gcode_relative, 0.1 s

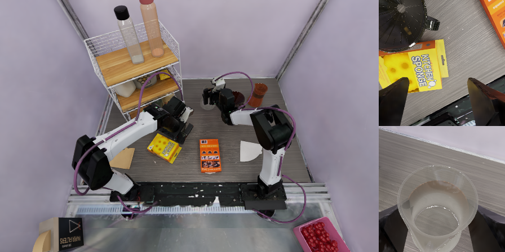R 514 -82 130, 91 36 -18, 37 -93 0, 70. L 237 95 139, 25 -24 -94, -60 -80 4, 76. Camera -112 15 855, 49 2 -87, -1 -100 -3

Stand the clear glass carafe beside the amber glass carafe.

T1 G91 G1 X3.5 Y1.2 Z-4.5 A0.1 B0.1 C-0.1 S28.5
T2 G91 G1 X-4.2 Y5.9 Z-6.1 A0.4 B0.1 C1.1 S76.7
